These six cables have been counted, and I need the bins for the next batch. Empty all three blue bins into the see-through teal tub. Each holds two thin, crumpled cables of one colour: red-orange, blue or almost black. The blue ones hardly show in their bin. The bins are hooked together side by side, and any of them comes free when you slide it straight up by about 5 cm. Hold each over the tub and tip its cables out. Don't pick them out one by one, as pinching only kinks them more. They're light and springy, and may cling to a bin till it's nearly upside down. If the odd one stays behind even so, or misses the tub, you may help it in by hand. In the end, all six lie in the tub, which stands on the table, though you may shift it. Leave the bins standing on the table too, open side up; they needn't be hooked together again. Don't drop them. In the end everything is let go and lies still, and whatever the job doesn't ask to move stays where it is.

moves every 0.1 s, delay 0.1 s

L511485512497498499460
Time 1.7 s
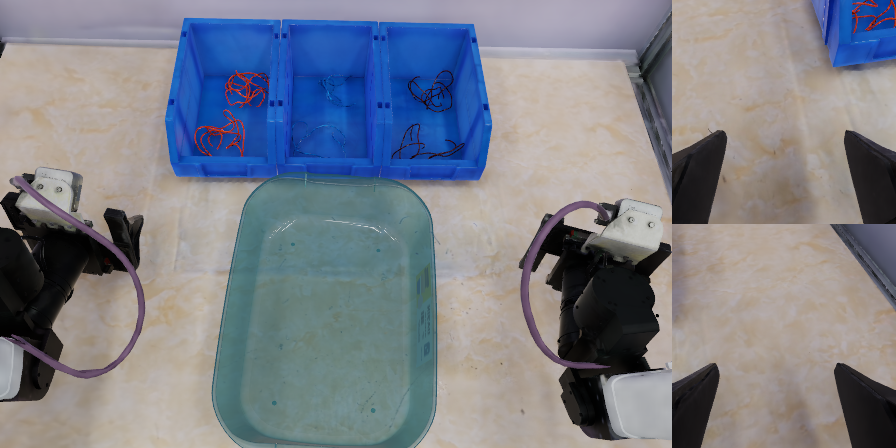C561 R585658339530515594595496470087 L428662346515520597599502484086

L522470524495496497460
L532457537493494496465
L534451543491491496492
L523476533487490497495
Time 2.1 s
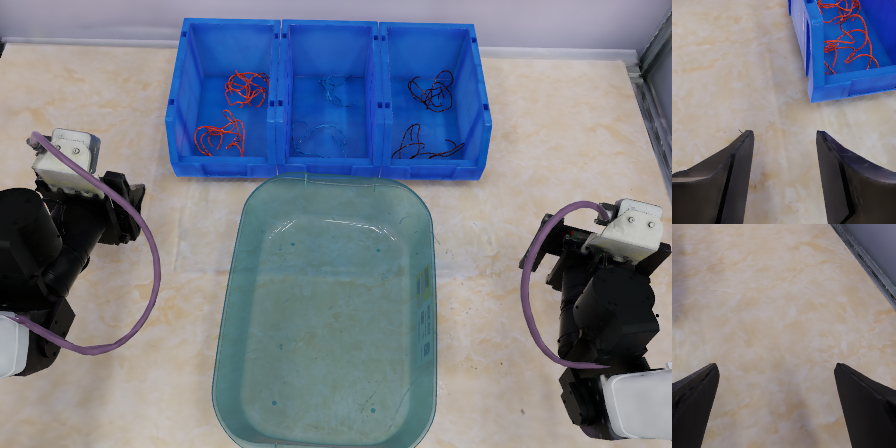C561 R585658339530515594595496470087 L438647357516519597599500484041

L513500520485490498500
L505516511485491499500
L503519508487493500500
L505509509492495499500
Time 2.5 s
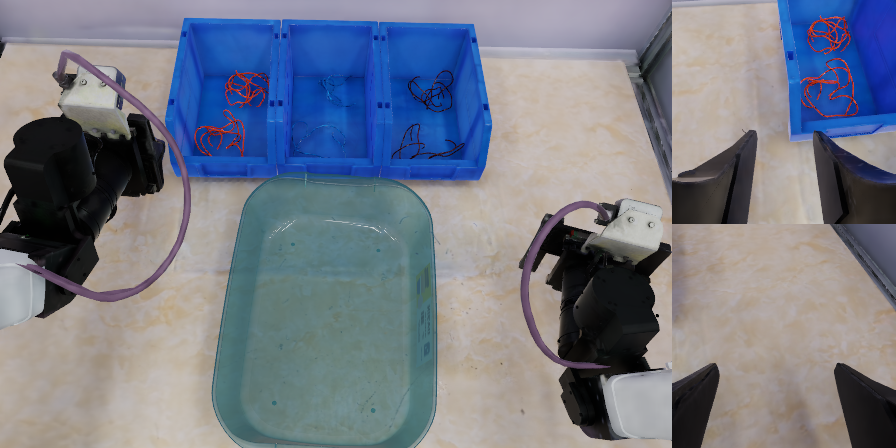C561 R585658339530515594595496470087 L442647363510531595599497490040

L505498510496496499500
L505494511498496499500
L506494511498497499500
L507495511499497499500
